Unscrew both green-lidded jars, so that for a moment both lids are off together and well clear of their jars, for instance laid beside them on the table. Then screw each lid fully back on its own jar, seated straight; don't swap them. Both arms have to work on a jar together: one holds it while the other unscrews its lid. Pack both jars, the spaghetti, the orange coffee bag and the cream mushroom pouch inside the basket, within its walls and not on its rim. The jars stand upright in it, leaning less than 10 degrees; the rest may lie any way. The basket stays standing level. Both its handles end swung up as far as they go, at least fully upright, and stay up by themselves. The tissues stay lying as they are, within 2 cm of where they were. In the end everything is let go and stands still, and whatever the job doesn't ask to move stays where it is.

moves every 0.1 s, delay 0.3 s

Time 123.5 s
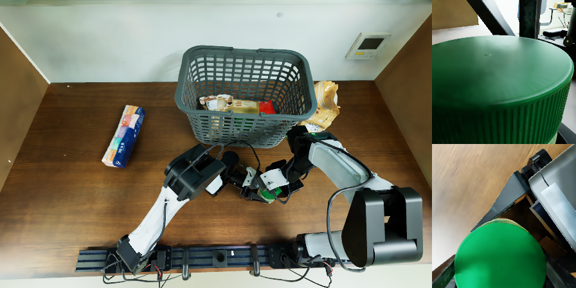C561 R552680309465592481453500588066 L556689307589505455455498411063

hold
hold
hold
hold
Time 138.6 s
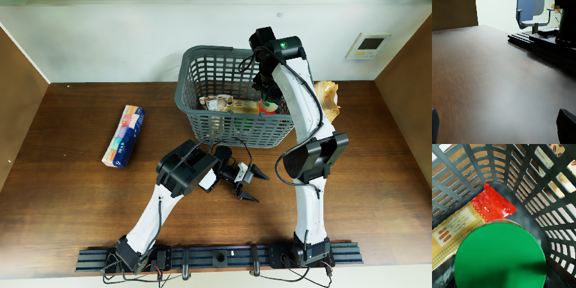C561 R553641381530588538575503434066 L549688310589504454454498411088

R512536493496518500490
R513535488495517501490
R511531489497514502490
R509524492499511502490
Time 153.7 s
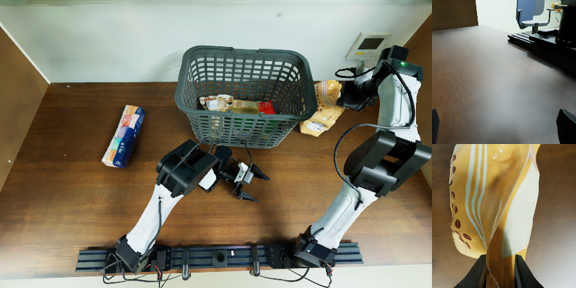C561 R617650380499589545599508487023 L549688310589504454454499411088

R498486501504499500490
R498489500503499500490
R498491499
R498491499
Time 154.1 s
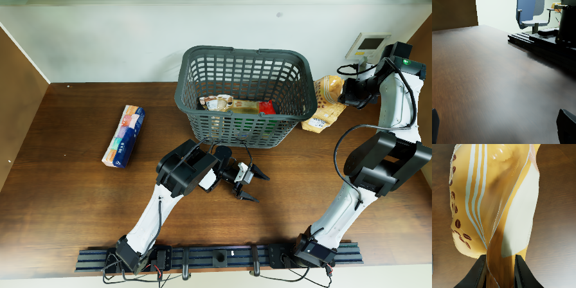C561 R617648381500588547599507487023 L549688310589504454454499411088

R499492499
R500494499
hold
hold
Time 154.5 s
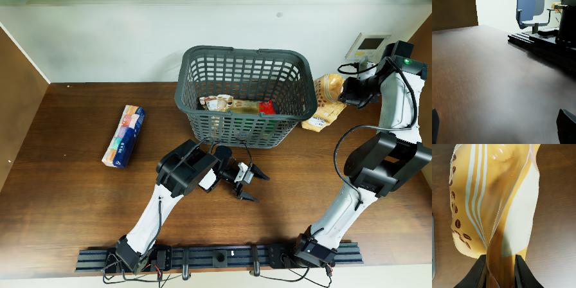C561 R617647381499588548599508488023 L549688310589504454454499411088

hold
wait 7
R500479496505506501490 L485485508495495502460
R500456491510512502490 L469471515489489503460
R500443488513515502490 L462464520487487503465
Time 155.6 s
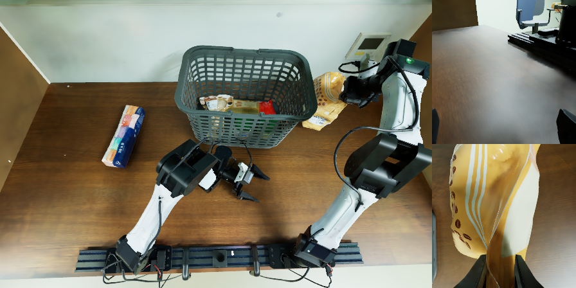C561 R617645381499587549599507488023 L549688310589504454454499411088

R500440487514517503490 L466462522486487503483
R501450488513517503490 L470469517485489503493
R503474494507513504490 L481480510489493503500
R505478493506513504490 L481482510489493502500
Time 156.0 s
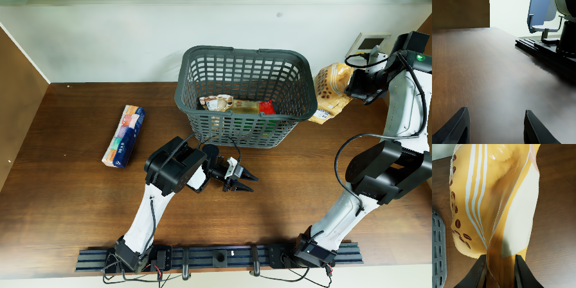C561 R616632379503582557598509483023 L540682314593503463464490407036

R505476492506515504490 L477480511489492501500
R505465489508516503490 L471478514488490502500
R503454486511517503490 L469478515486489502500
R502448485513518502490 L470476514487489501500
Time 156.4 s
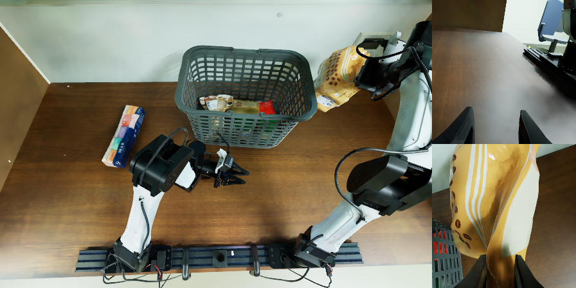C561 R615620378507575566596514474023 L532677318596501472473478406033

R501451485513518503490 L471479513487490500500
R496456487512518504490 L470480513486490500500
R490460489511516506490 L470481513486490500500
R485462489511516507490 L470480512486490500500
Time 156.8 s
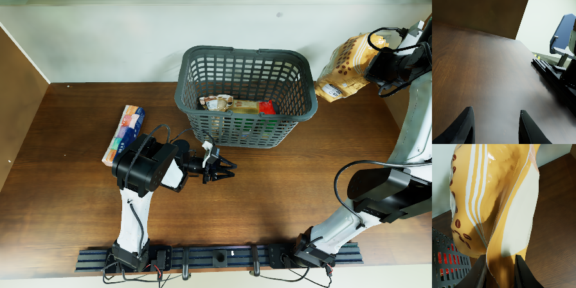C561 R615605373516566573590520462023 L520671324599500486487465407033

R479467490510515507490 L470479511487491499500
R474470489509514508490 L470480511488491498500
R471473490509513509490 L471482511487491498500
R483482493507512507490 L481487506489495499500
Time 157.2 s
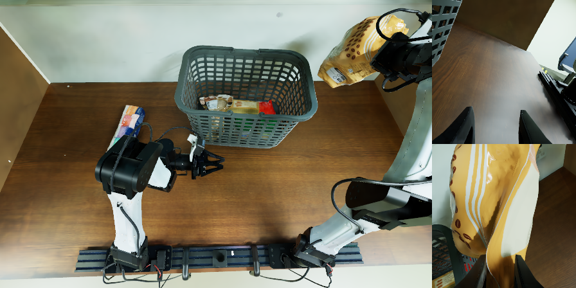C561 R610594371520559578585529457022 L511667329600499497497453412033

R482487494505512507490 L481485506490495498500
R478490494504512508490 L478484508489494498500
R469490494504512509490 L472482512487492498500
R480490495505511506490 L480484508491494498500
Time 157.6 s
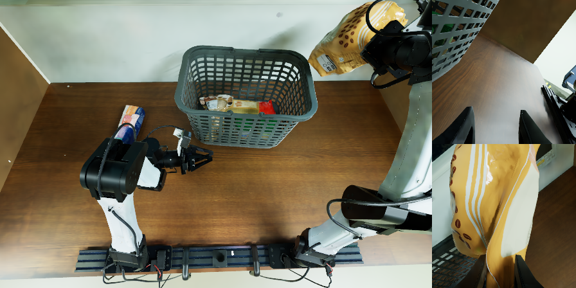C561 R598585368520554582580539454022 L502663334600498509506442419033

R482492494504512506490 L481484508492495498500
R480496494503513507490 L479485510490494497500
R471500495502512508490 L473481514489492497500
R481500498502511507490 L481484510492495497500
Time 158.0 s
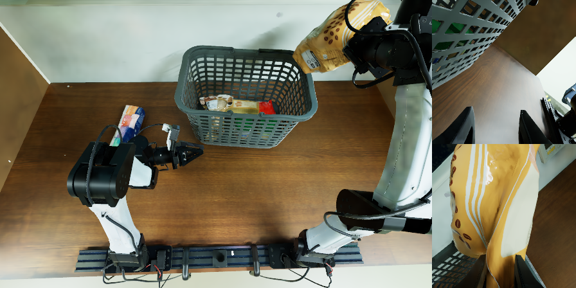C561 R586582366519554582575546453022 L495660338598498518512433427033

R483501497503512507490 L482482512493495497500
R481502497503513506490 L479480516492494497500
R471506497501513507490 L473476521491492496500
R482508499500511505490 L480476516496494498500
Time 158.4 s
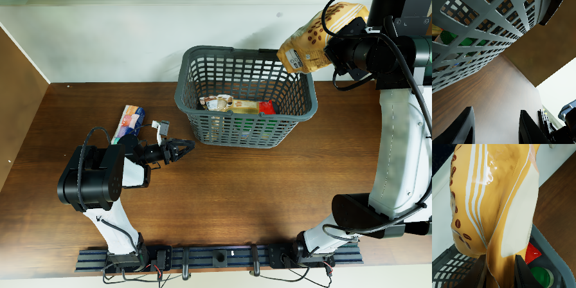C561 R575583365516555582571551451022 L488658341597498526515425436033

R484511501499513506490 L481478517494494497500
R481511504500514506490 L479476520494493497500
R470514504500513507490 L473473525493491496500
R480515509500512504490 L480476519496493498500
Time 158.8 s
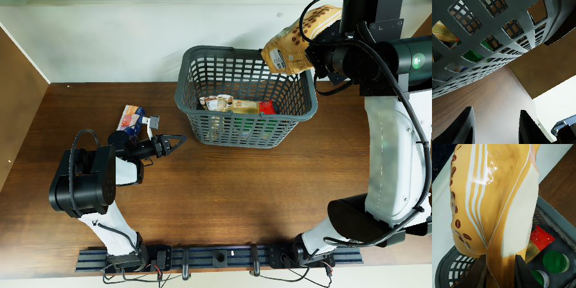C561 R563583361514556582564558450022 L480655346594498533517417448033

R482520509498514504490 L481475519496492497500
R480524508496515504490 L480473522495491497500
R471527507496515505490 L475470528493489496500
R480521510498513503490 L481473522497492498500
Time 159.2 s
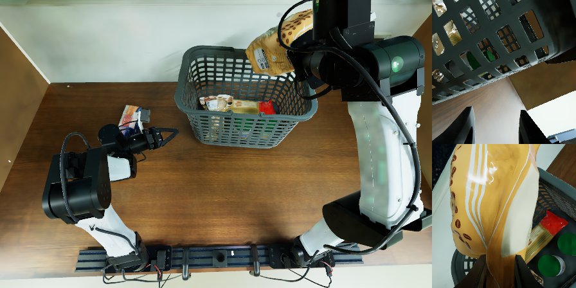C561 R553584359512557582557563448022 L474651351592499540517411458033

R485524511498516503490 L484471522497491498500
R486528510497518503490 L486470525495491497500
R480535510496519504490 L483465530495489497500
R486529511497516502490 L486469524498491498500
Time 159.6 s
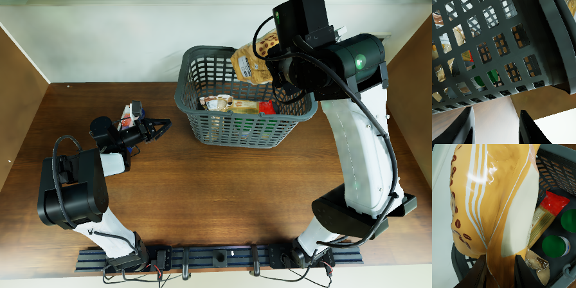C561 R542590358512562577550564441022 L468648357588500547516406470033

R490532516497517501490 L490468524497490498500
R493534519497518501490 L493466527495490498500
R490541522496519501490 L494460532494489498500
R493535519496515498490 L495463524499491500500
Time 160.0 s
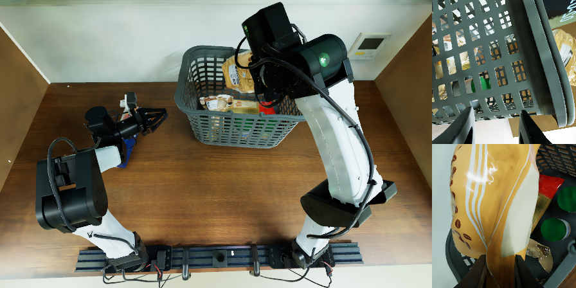C561 R535598358514568572540563433022 L465643364585502553515403480033

R500536522497515497490 L501464523499491500500
R506536526497515497490 L506465525496491499500
R510541530496516497490 L508461530495490498500
R509540526495514495490 L505464523499492499500
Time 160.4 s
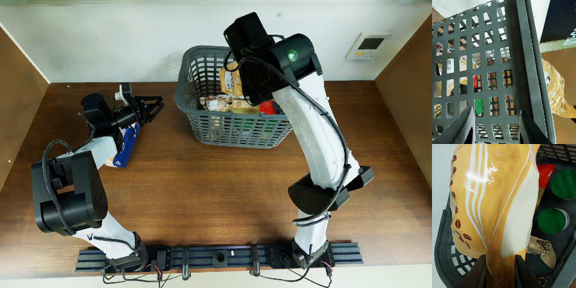C561 R531607362518574565529560425022 L462638372579506561513401493033

R512542527495513494490 L508467523497491499500
R513540526495512494490 L512470525494491498500
R516541527495512494490 L517468528494490499500
R515539524495511493490 L512472524497492499500
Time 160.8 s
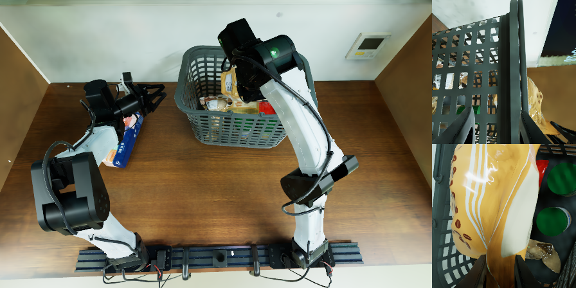C561 R531616368522577560521556420022 L464633379574511566511401503033

R512537519495510493490 L505482516498493500500
R510532516497509494490 L500491510499495500500
R511530514497508494490 L501494507
R511527512497507493490 L503493506
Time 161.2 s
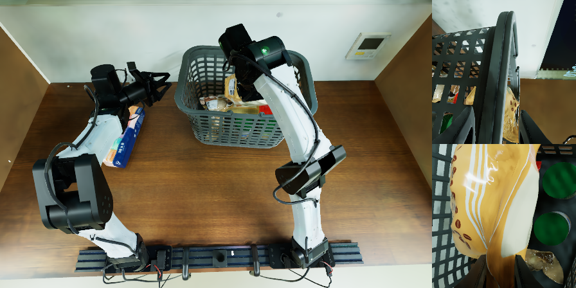C561 R533625373526580554514552416022 L468626385570515570510401511033

R512531510496507491490 L503493505
R511533510495507491490 L504492504
R512533510495507491490 L503494503
R512532510495506491490 L502497502
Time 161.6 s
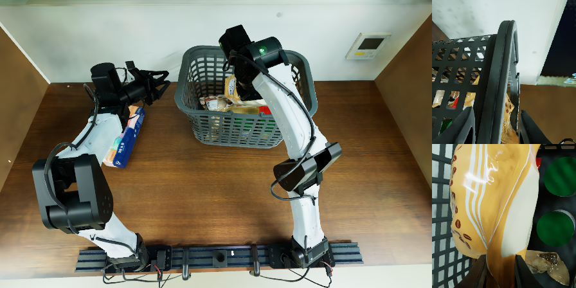C561 R533628375525581553511552415022 L467626386567516572509401513033

R513529509496506491490
R512528509496506491490
R512530509495506491490
R512529509496506491490
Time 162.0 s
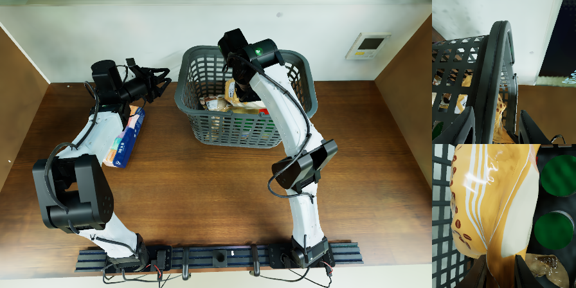C561 R533632376526582550510549414022 L468624387567515572510401512033

R511526507496505491490
R510524506496505491490
R510524506496505491490
R510523506497504491490
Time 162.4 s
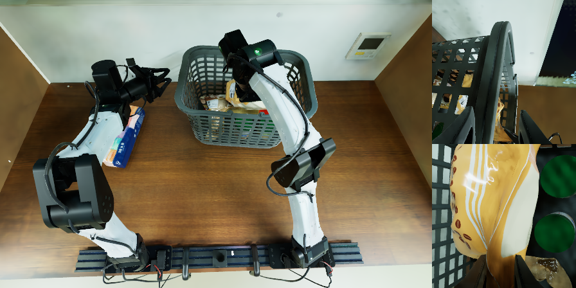C561 R534633377527583549508549413022 L468625387567516572510401512033

R510522506497504491490
R510520505497503492490
R508513503498503493490
R508505502500502495490
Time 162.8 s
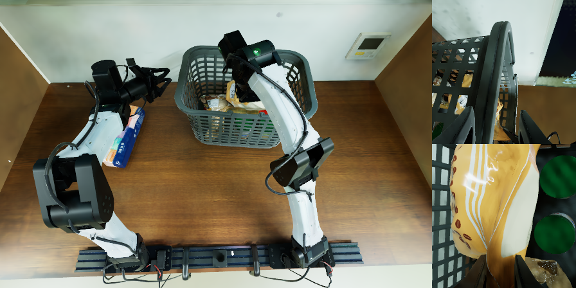C561 R534636378529583547508547412022 L468625387567516572510401512033

R505500501501501497490
R504498501
R502496500
R501496500
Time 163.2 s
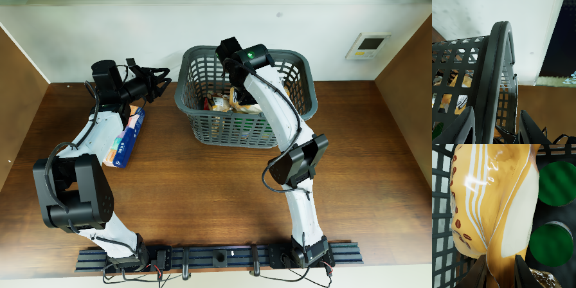C561 R536640379534583545508545411022 L468625387567516572510401512033

R501496500
R500495500
R500493500
R500493500
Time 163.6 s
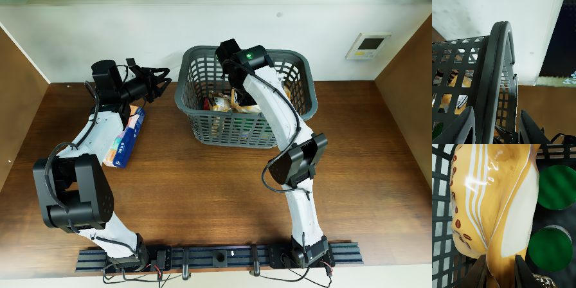C561 R537641379536582544509544411022 L468625387567516572510401512033

R499493500
R499494500
R500494500501500501537
R500494500501500501537
R499494499501500501527
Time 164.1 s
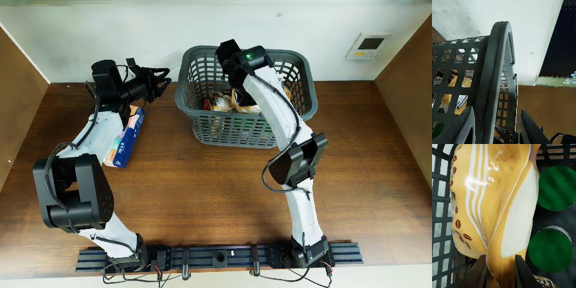C561 R537641379536582544509544411022 L468625387567516572510401512033

R497501497
R496504497
R497504497
R495489491501497501500
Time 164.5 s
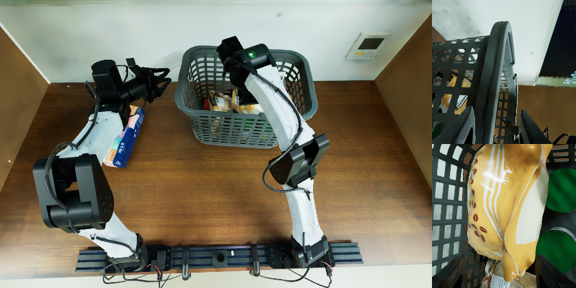C561 R537639380537581546508547412058 L468625387567516572510401512033

R493474486503494501500
R491456477507491501500
R487446471509489500500
R488464477505491499500
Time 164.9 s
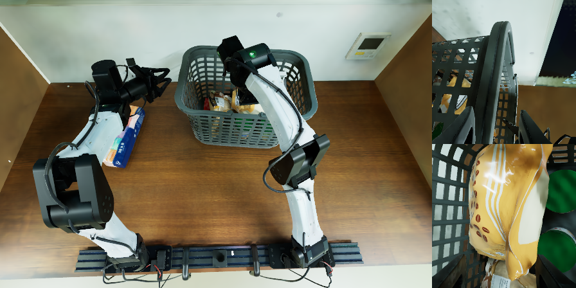C561 R538637379536580547508548412058 L468625387567516572510401512033

R493488489501495497500
R496506499498498497500
R496511501497499497500
R496511501497499497500
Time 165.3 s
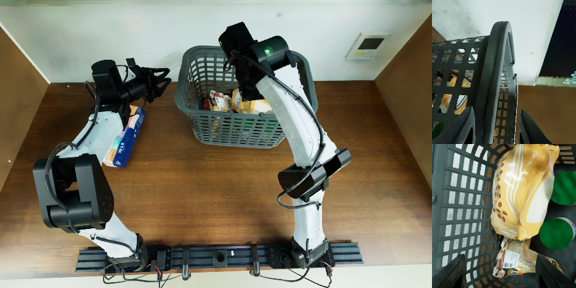C561 R535619371529576559514557419058 L468625387567516572510401512033

R496511501497499497500
R496511502498499498500
R496511502498499498500
R497510502497499498500
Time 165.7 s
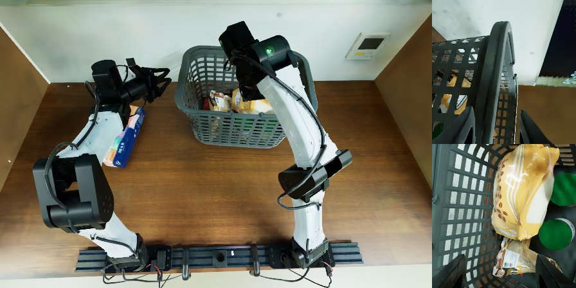C561 R535619371529576559515557419058 L468625387567516572510401512033

R498506501
R499503502
hold
R500497500
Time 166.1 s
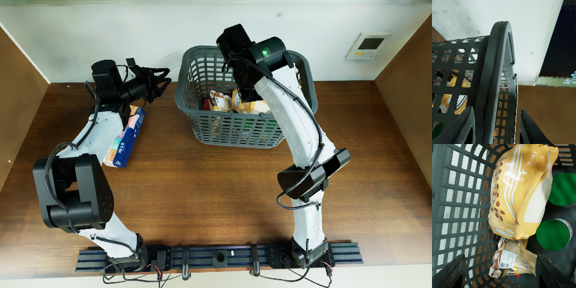C561 R535621371530576557517555418058 L468625387567516572510401512033

R500497500
R500498500
hold
hold
hold
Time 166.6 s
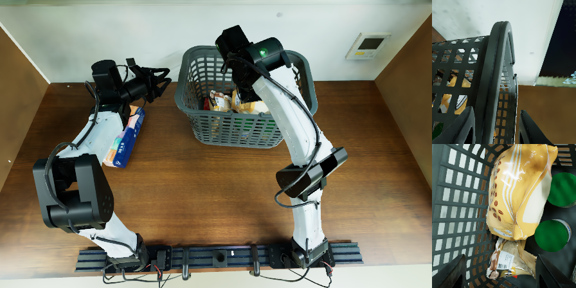C561 R534622371530576557517554418058 L468625387567516572510401512033

R513494504503497503500
R526488508505494506500
R540484504505491507500
R535481497503493505500
R531484494504490505500
R528491498505488507500
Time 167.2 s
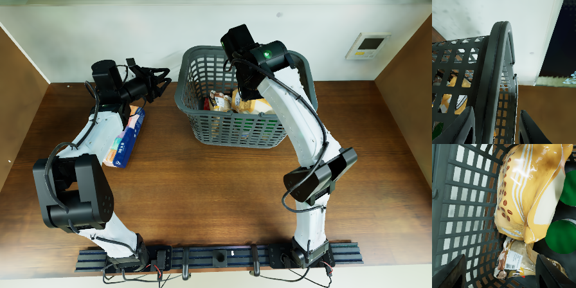C561 R539621376525574563517561422058 L468625387567516572510401512033

R533496498504486508500
R540493497506486508500
R536492496508484508500
R529495495508483508500
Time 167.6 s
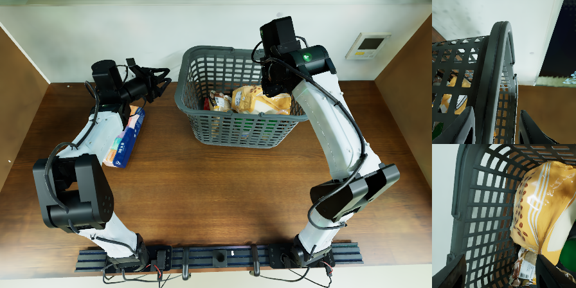C561 R550616378517570570517567428058 L468625387567516572510401512033

R527497494508482508500
R526499495509481508500
R521499494509482508500
R521499493510481509474
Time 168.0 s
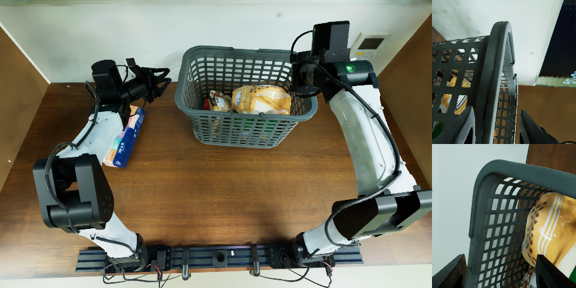C561 R567613380504561579517577439058 L468625387567516572510401512033

R522498493512480510474
R515498492511482509488
R514502490512480509500
R515504491514479510500
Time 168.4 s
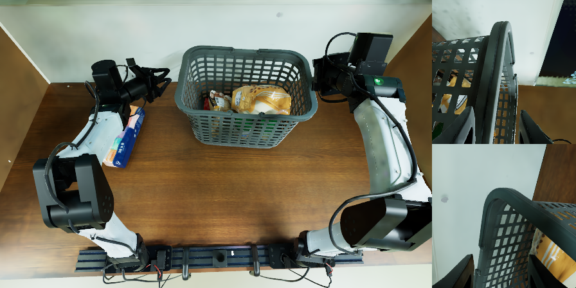C561 R582612382492551586517586451033 L468625387567516572510401512033

R506503489510482509500
R501513489509481509500
R495520493510480510500
R495526493507481510500
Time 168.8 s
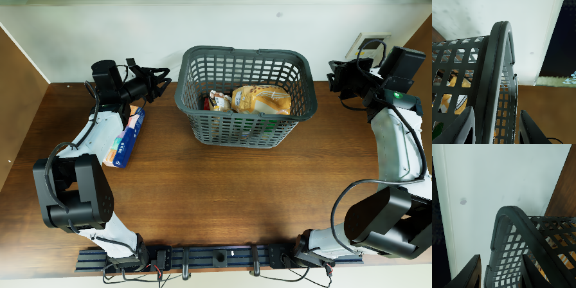C561 R591613382480538590516592464033 L468625387567516572510401512033

R493531493502484511500
R487526493501486510500
R486522493501488509500
R488520492500490509500
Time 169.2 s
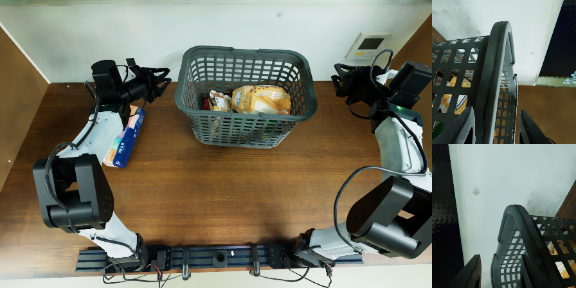C561 R594616382465524591515597480033 L468625387567516572510401512033

R491520493499492508500
R493520493498493508500
R494519493498493508500
R494520493498493508500
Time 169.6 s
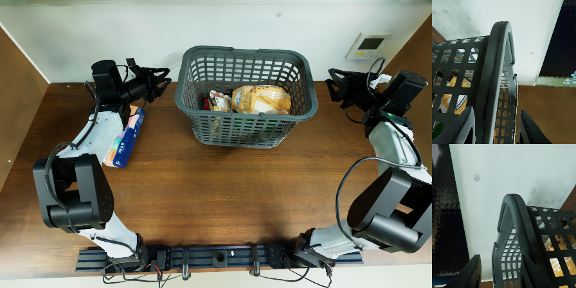C561 R591620382457518588513598486033 L468625387567516572510401512033

R495518493498494507500
R495515493497495506500
R497512493496496505500
R497510493497497505500
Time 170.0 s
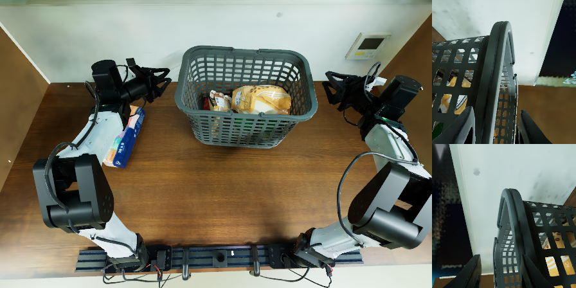C561 R590622382453515587511599489033 L468625387567516572510401512033

R498510494497497505500
R498510494497497504500
R498508495497498504500
R498505496498498502500
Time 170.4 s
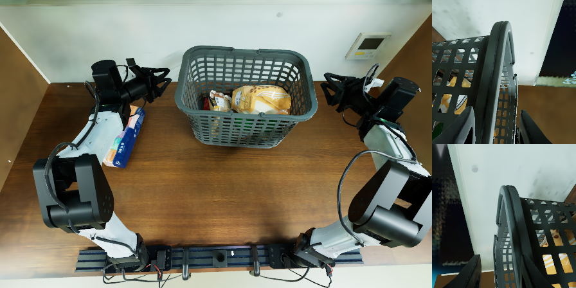C561 R590623382451515586510599489033 L468625387567516572510401512033

R499503498
hold
hold
hold
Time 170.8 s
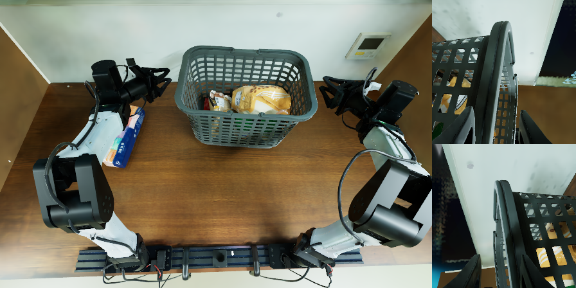C561 R589625381449515585507599487033 L468625387567516572510401512033

hold
hold
hold
hold
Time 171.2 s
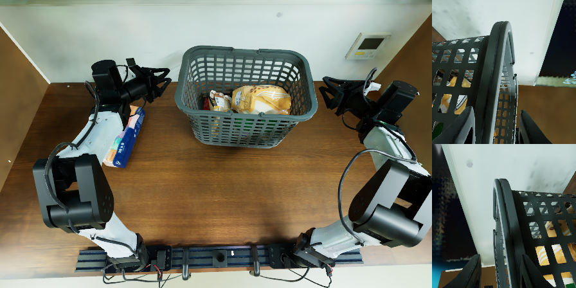C561 R589626380448515584506599486033 L468625387567516572510401512033

hold
R492499501 L508500500
R485499501 L516500500
R482499500 L519500498
R478496498 L516500497
R484491497 L506500498500497500500
R491486497503502499500 L502500498
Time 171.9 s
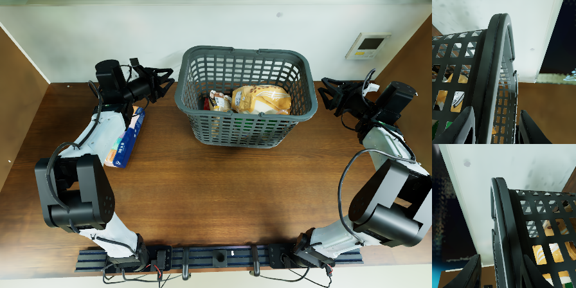C561 R588627380448516584506599485033 L472625386569516571510401512033

R496483498504502499500 L502499496
R496484498504502499500 L502498496
R495484498503502499500 L502497496
R495483497503502499500 L502496496
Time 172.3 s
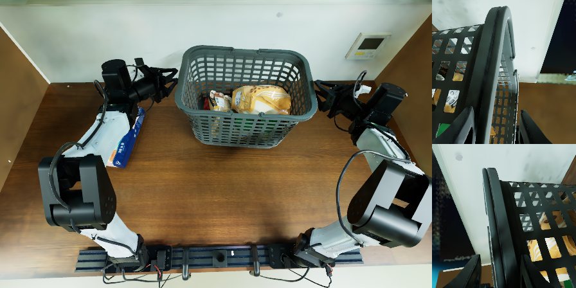C561 R584629380448517584506598484033 L474625387568516571510401513033

R495483498 L502494495
R496486498 L503491495
R495484499 L503487495
R495480499 L504483495
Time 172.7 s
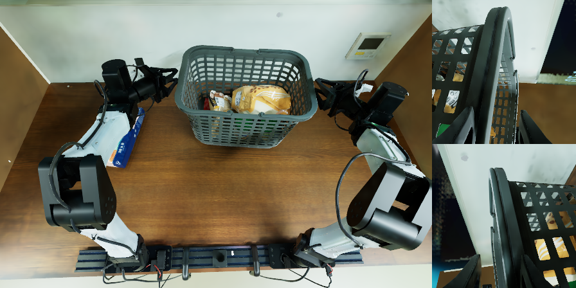C561 R584627380449516584506599485033 L474625387568516571510401513033

R494470500 L505472495
R494462500504500498500 L506463495504499499500
R491447501506500498500 L510449495505500499500
R487436501507499497500 L513439494505500499500
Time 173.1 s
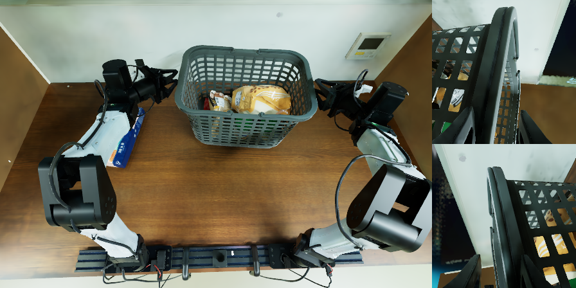C561 R584627380449518584505598481033 L474626387567519571510402517033

R479426501508499497500 L521428493507501499500
R471421501508498497500 L528423491508501499500
R461423500508498498500 L537426489507501499500
R454428500507497499500 L540431489505500499500
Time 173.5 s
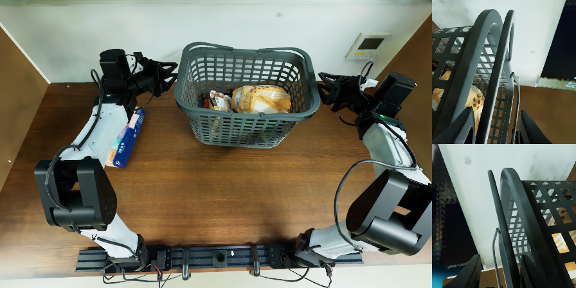C561 R584619380451520585504598479033 L475618388567521572510402519033

R447437500505498500500 L543439491504499499500
R447443500505500500500 L544447494504497499500
R450452500505501500500 L541465499502496499500
R456459500504503500500 L537481504500495499500
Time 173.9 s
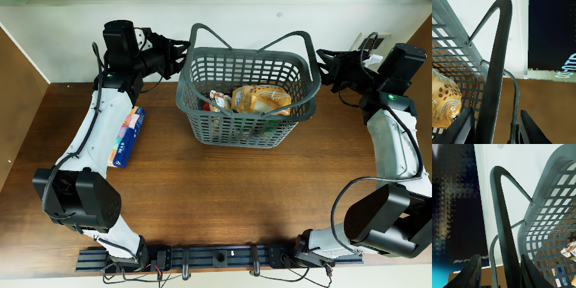C561 R570598382449519584507598482033 L491595385570518569511402514033

R466467499504503500500 L528491507499494499500
R466472500504504500500 L529497507498494499500
R464477501504503500500 L532500505498495500500
R471479500504503501500 L525502505498495500500
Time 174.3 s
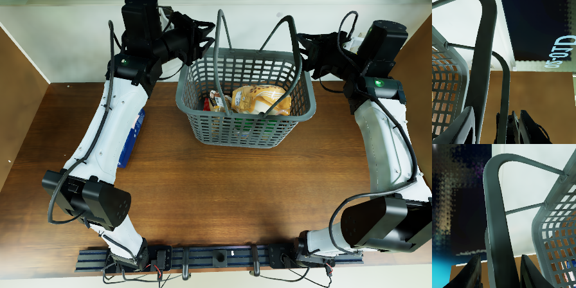C561 R555591383447519583508598483033 L505584383571515569511401510033

R473484501503503501500 L524505505499495500500
R473486502503503501500 L524507505499495500500
R473487502504503501500 L522507505499495500500
R478488503504502501500 L518507506499496500500
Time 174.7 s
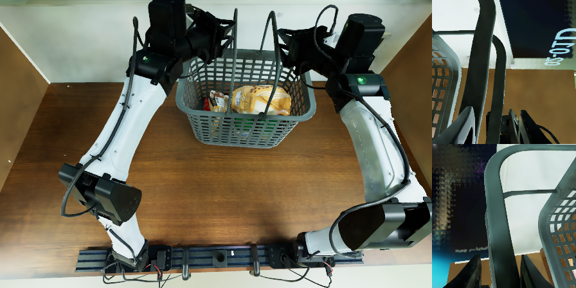C561 R543588383448519583509598483033 L517583382571515569511401511033

R488488503504502502500 L510505505499497499500
R490488501503500502500 L510506503
R490488500503499502500 L510507501
R489488500503498502500 L510507500
